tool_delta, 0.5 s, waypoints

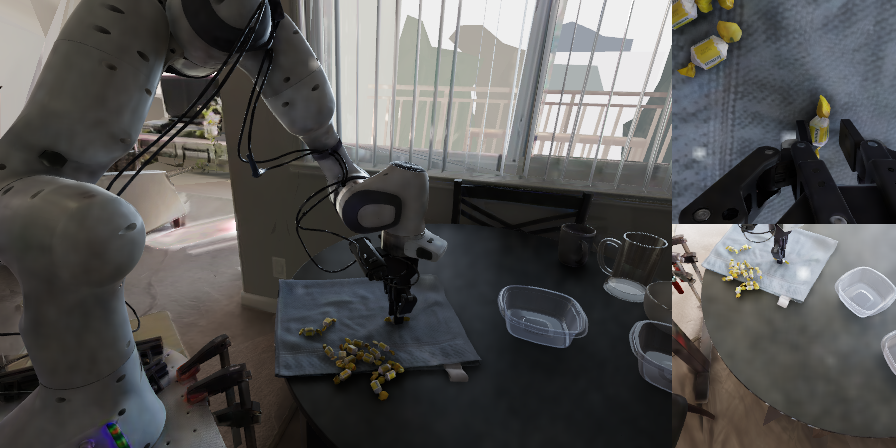R 138 528 707, -1 100 0, -24 0 97, 28. Camera 557, 0 40 92, 100 0 0

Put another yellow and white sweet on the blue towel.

R522454450500499450499
